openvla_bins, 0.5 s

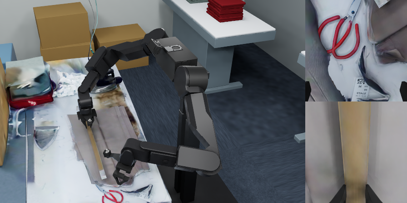R -367 141 1885, -1 83 56, -95 18 -27, 21. L -129 319 1449, -23 76 60, 26 -55 80, 99. Base. Camera 1219, 0 -83 -56

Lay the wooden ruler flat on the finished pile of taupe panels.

128 132 131 128 128 128 38 128 128 128 128 128 128 253 128 128 128
